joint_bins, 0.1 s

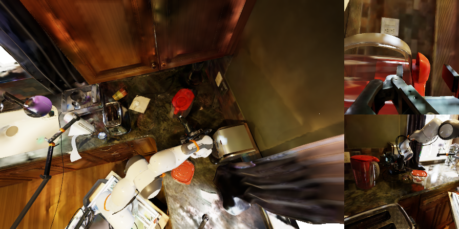R joints -6 35 -17 -97 100 80 -49, 709 38 241, 34 94 8, -14 -3 99, 57. Camera 291 -193 1324, 34 23 -91, 57 -82 0

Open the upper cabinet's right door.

129 115 128 119 129 135 132 174
